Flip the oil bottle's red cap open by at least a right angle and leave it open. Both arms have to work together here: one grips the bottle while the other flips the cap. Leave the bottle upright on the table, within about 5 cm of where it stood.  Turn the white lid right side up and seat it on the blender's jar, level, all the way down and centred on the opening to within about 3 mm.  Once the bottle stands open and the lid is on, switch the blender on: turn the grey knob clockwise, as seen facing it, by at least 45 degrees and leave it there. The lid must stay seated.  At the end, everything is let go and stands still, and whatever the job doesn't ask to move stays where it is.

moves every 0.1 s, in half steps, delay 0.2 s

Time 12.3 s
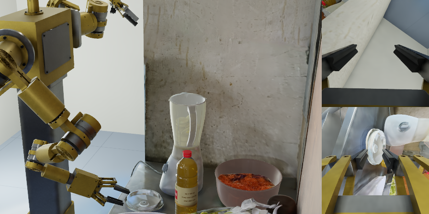C520 R467750669582550529547413516040e430665604 L475613835573565481490538592092e365598879

R500506500
R500504500500498500500
R498504501
hold
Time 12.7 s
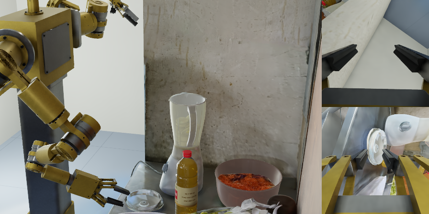C520 R467751670582550529547413517040e430665604 L475613835573565481490538592092e365598879

hold
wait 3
R502504499
R502506499
R499504498
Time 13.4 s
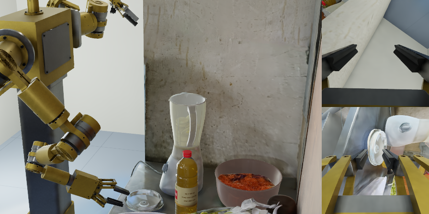C520 R467751670581550529547413517040e430665604 L475613835573565481490538592092e365598879

R499504498
R500506500
R500506500
R499504498
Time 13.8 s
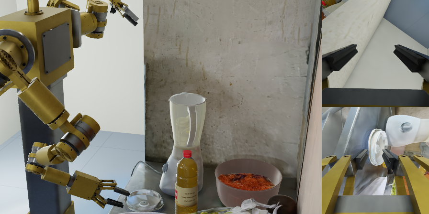C520 R467752670581550529547413517040e429665604 L475613835573565481490538592092e365598879

R499504498
R500504500
R500504500
R500504500
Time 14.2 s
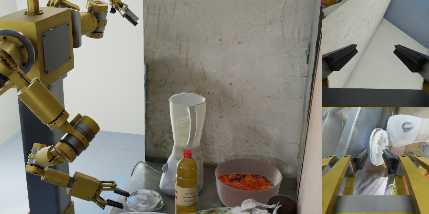C520 R467753669582550529547413517040e429666604 L475613835573565481490538592092e365598879

R500504500
R500506500
R500506500
R500504500
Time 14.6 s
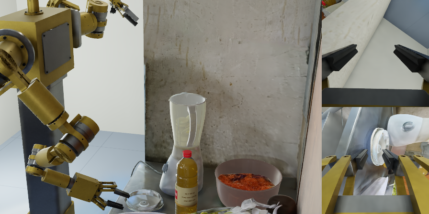C520 R467754669582550529547413517040e428666604 L475613835573565481490538592092e365598879

R500504500
R500506500
R498504501
R498504501
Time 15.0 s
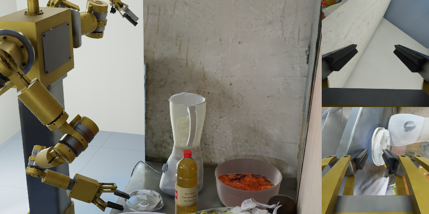C520 R468755669582550529547413517040e428666604 L475613835573565481490538592092e365598879

R500500500
R500500500
hold
hold
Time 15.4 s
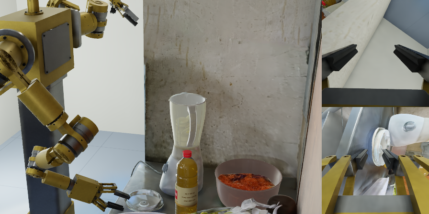C520 R467755669582550529547413517040e428667604 L475613835573565481490538592092e365598879

R500498500
R500494500
R504496502
R508498504
R509498503
R508498502
R508498502
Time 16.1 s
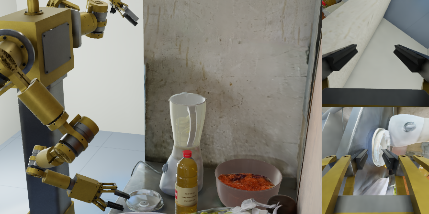C520 R468755670581550530547413517040e428666604 L475613835573565481490538592092e365598879

R507500503
R507500503
R506498501
R506498501
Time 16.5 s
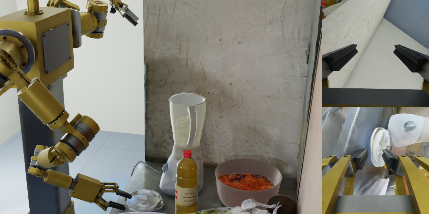C520 R469755670581550530547413517040e429666604 L475613835573565481490538592092e365598879

R506500501
R504500502
R505498504
R507498503
